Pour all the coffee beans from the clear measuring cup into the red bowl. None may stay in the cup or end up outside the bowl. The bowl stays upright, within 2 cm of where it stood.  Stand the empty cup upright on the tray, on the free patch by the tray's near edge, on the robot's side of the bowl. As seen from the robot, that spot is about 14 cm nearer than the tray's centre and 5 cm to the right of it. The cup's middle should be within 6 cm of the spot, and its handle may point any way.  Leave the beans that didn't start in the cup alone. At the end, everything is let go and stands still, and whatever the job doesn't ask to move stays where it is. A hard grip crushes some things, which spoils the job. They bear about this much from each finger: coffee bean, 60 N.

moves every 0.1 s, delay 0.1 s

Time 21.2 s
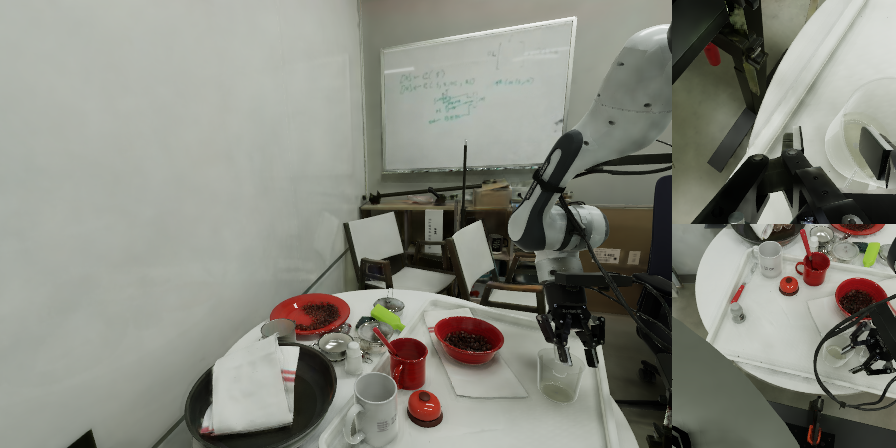C513 R621616397492582443400492502044e636465364

R503452511
R502443510
R502443507
R502447504
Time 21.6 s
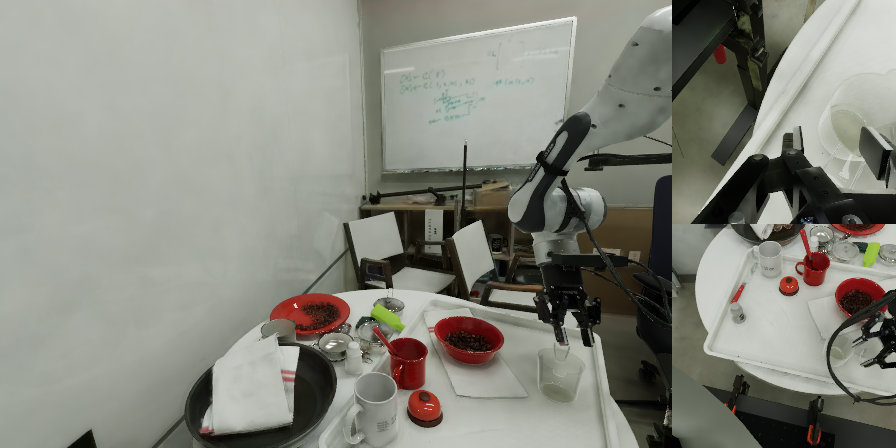C513 R621604402492582443400492502044e639461361

R502457500
R502467497
R502478495
R502486494
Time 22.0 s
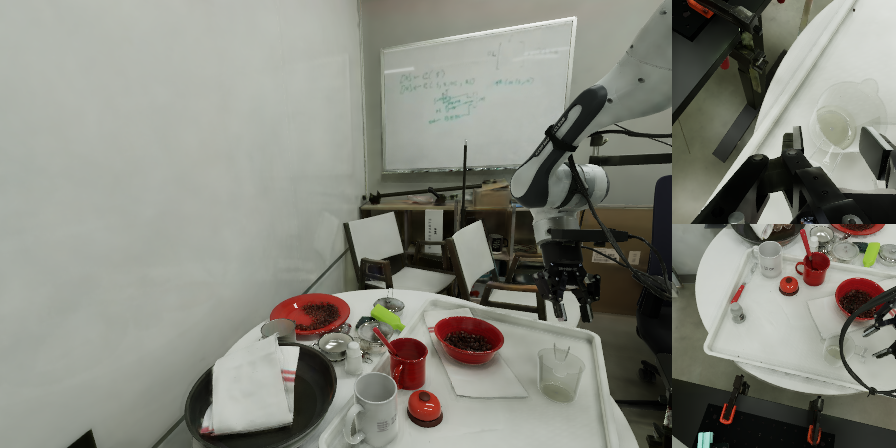C513 R621595404491582444400491503044e642457357

R502491493
R502493493
R502493493
R501493495
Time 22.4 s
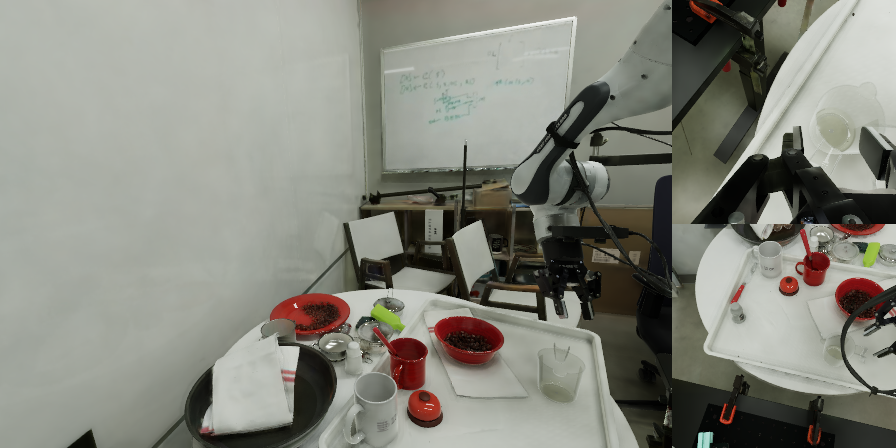C513 R621594403492582443400492502044e643456357

R500494497
R500496498
R501498499
hold
